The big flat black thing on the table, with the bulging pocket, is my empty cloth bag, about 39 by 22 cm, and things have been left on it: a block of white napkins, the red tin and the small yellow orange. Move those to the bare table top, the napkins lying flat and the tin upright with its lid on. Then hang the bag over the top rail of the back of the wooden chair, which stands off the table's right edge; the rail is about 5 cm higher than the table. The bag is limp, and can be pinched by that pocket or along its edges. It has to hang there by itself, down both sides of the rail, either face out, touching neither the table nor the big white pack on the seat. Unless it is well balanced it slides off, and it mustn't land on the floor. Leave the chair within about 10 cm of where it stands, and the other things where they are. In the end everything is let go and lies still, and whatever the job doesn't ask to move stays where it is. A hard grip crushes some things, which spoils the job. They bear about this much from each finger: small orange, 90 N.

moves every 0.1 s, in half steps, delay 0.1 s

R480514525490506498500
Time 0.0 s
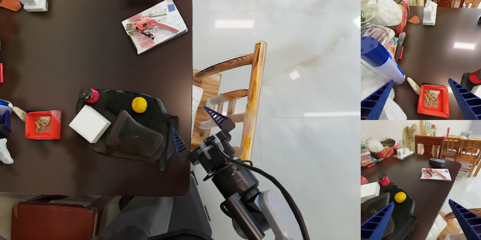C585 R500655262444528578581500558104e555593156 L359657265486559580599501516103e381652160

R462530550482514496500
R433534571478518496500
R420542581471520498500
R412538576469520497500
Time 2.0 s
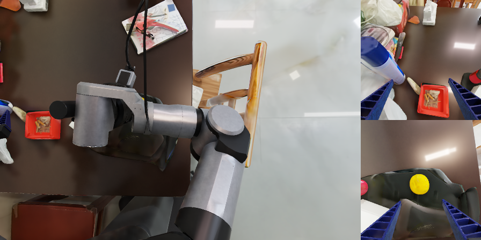C585 R457682272506597525598500478079e515625248 L359657265486559580599501516103e381652160

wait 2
R499532508
R497566514
R504576508
R504568508e506494502
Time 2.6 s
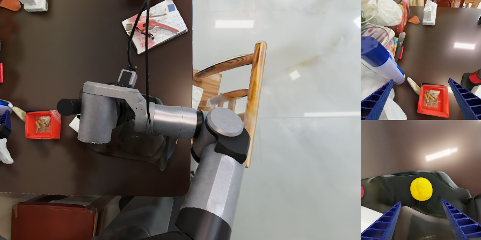C585 R457690274505597525598501478079e515626247 L359657265486559580599501516103e381652160

R505560510e504490508
R509552516
R505530508501500498492
R503512499501500498492
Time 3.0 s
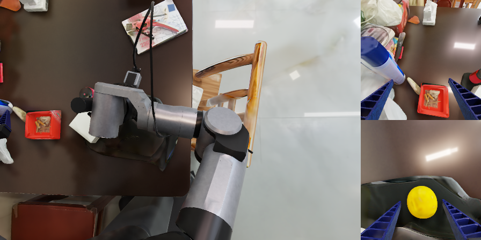C585 R457701277506597525598500478077e515626247 L359657265486559580599501516103e381652160

R499502497500500500484
R499502497500500500484
R499502497500500500484
R499502497500500500484
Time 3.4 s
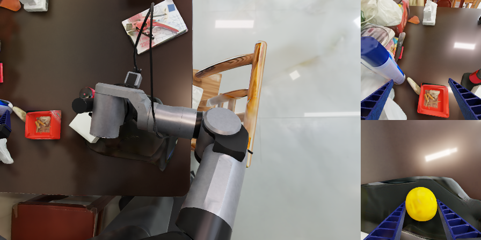C585 R457702277506597526597500478056e515626246 L359657265486559580599501516103e381652160

R499502497500500500484
R499500497500500500484
R499500497500500500484
R501500498500500500492
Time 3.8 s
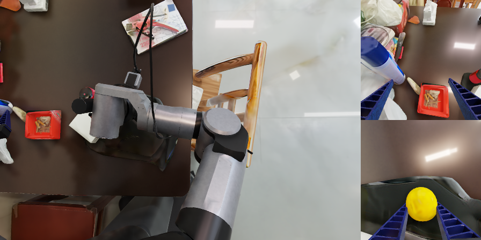C585 R457702277506596526597500478048e515627246 L359657265486559580599501516103e381652160

R501500498500500500492
R500500500500500500492
R502500501
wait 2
R505474510
R507446520
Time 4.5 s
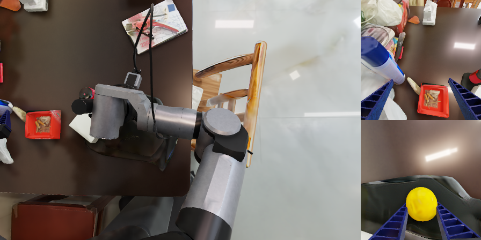C585 R458701276506597525597500478048e515626247 L359657265486559580599501516103e381652160

R514452561
R525476588
R537494601
R535498601e496468522
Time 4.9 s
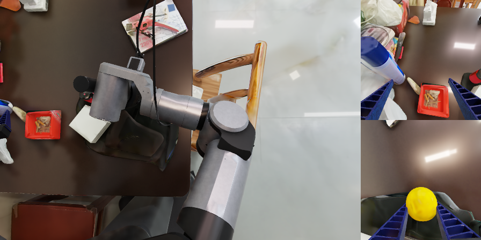C585 R462695288506597525598500479048e517621250 L359657265486559580599501516103e381652160

R525520576e491484514
R518538554
R507540520
R503526510
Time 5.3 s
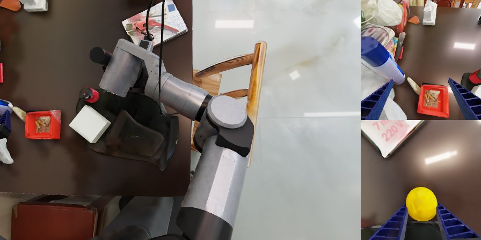C585 R466700302506597525598500478048e515619252 L359657265486559580599501516103e381652160

R497514501500500500528
R499504502500500500528
R499500502500500500518
hold
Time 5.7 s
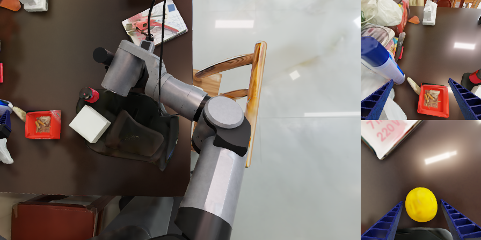C585 R467703302506597525597500478074e514620252 L359657265486559580599501516103e381652160

hold
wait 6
R496468492
R496438483
R481418476502496501500
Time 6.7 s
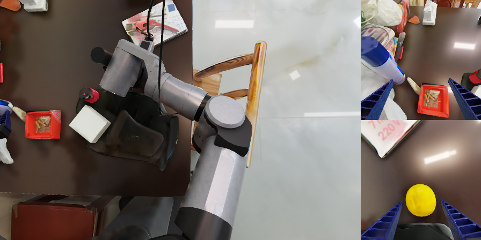C585 R466699301506597525597499477075e515619252 L359657265486559580599501516103e381652160

R468416465
R443438457512482502500
R428462454520468503500
R414484438519462501500
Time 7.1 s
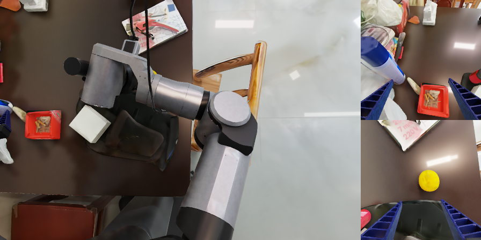C585 R458684294503595531599501486075e515616254 L359657265486559580599501516103e381652160

R406494437521464501500
R402496438521464501500
R404498436519464501500e444504507
R405496439519464501500e440500505
